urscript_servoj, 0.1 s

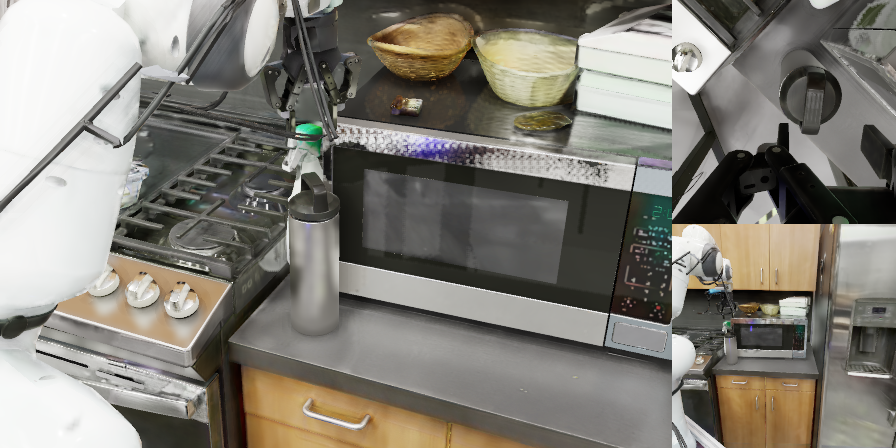R joints 16 26 23 -79 -10 104 145, 571 385 331, 0 0 -100, 96 -28 0, 58. Camera -93 -521 780, 54 69 -47, 79 -62 0
servoj([0.2836, 0.4545, 0.3999, -1.3865, -0.1740, 1.8156, 2.5355])
rq_move(90)

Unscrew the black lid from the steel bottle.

servoj([0.2787, 0.4501, 0.3971, -1.4320, -0.1731, 1.8571, 2.5543])
